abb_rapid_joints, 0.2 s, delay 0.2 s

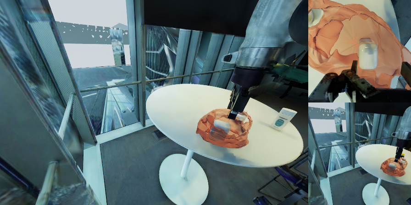R joints 8 4 0 -134 -1 135 -17, 497 79 164, -2 1 -100, -45 89 2, 71. Camera 381 499 383, 73 -47 -49, -53 -85 2
MoveAbsJ [8.5,3.8,0.4,-133.8,-0.7,134.6,-16.8], vmax, fine, tool0;
g_MoveTo 71.2;

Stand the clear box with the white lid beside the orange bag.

MoveAbsJ [8.7,4.3,0.4,-133.2,-1.6,135.4,-15.5], vmax, fine, tool0;
g_MoveTo 71.7;
